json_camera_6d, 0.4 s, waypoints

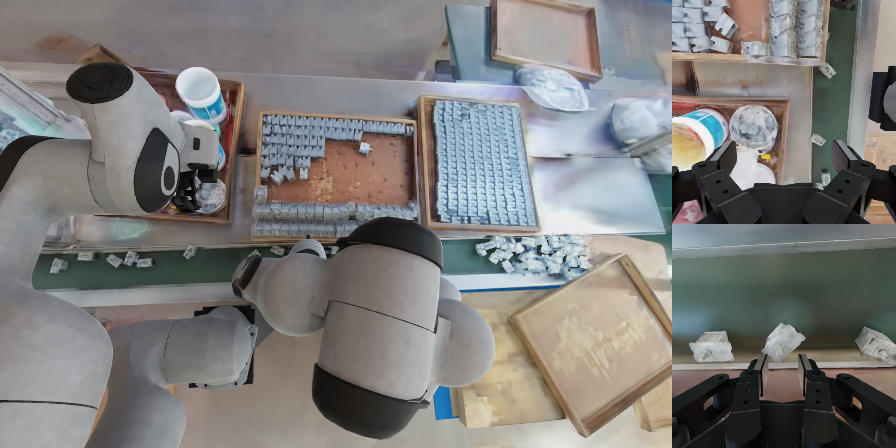R -82 77 929, -6 -3 100, -100 -2 -6, 28. L -302 -83 657, -10 25 96, 4 97 -24, 85. Camera 960, 10 -24 -96
{"right": {"position": [-0.082, 0.077, 0.929], "rotation": [-0.019, 0.999, 0.026, -0.998, -0.017, -0.065], "gripper": 0.028}, "left": {"position": [-0.302, -0.083, 0.657], "rotation": [0.994, -0.014, 0.109, 0.041, 0.969, -0.243], "gripper": 0.085}}

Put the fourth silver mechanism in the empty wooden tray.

{"right": {"position": [-0.079, 0.086, 0.935], "rotation": [-0.024, 1.000, 0.000, -0.998, -0.024, -0.064], "gripper": 0.028}, "left": {"position": [-0.302, -0.083, 0.657], "rotation": [0.994, -0.014, 0.109, 0.041, 0.969, -0.243], "gripper": 0.085}}
